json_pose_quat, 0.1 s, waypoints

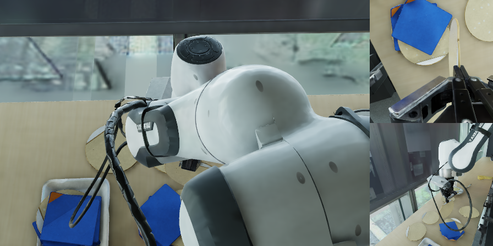R 559 165 173, 0 1 -100, 96 -27 0, 3. Camera -10 190 1211, 53 0 -85, -1 -100 0
{"arm": {"position": [0.559, 0.165, 0.173], "rotation": [0.002, -0.797, -0.604, -0.003], "gripper": 0.003}}

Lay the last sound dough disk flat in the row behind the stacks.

{"arm": {"position": [0.566, 0.165, 0.169], "rotation": [0.001, -0.795, -0.607, 0.001]}}
